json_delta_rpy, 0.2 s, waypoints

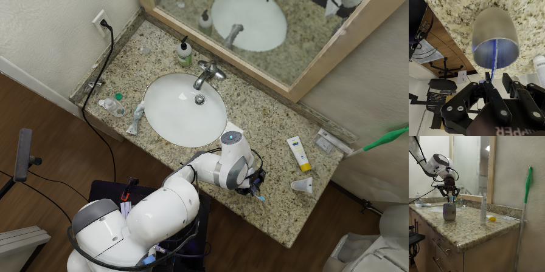R 232 -450 137, -43 -41 -81, 69 -73 0, 30. Camera 211 -250 1241, 19 3 -98, 14 -99 0

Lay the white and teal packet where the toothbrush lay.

{"arm": {"position": {"x": 5.2, "y": 5.0, "z": 11.0}, "rotation": {"roll": -0.1, "pitch": 0.1, "yaw": 0.1}}}
